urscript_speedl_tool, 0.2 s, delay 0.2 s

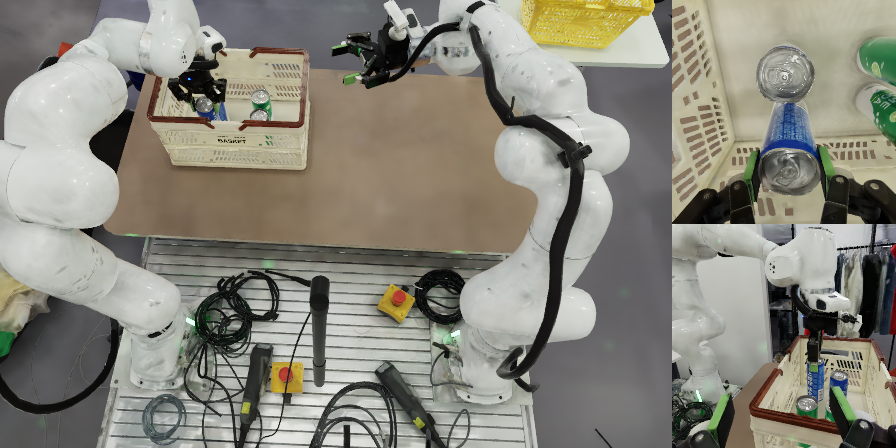R 21 817 798, -95 0 -31, -31 0 95, 87. L -317 964 792, -1 100 -1, 100 1 -2, 54. Camera 1130, 2 90 43, 100 -2 0

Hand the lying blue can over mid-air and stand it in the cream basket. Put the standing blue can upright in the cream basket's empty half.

speedl(in_tool([-0.001, 0.000, -0.031, 0.00, 0.00, 0.00]), a=5) # right
rq_move(1) # right
speedl(in_tool([-0.002, -0.001, 0.034, 0.00, 0.00, 0.00]), a=5) # left
rq_move(215) # left
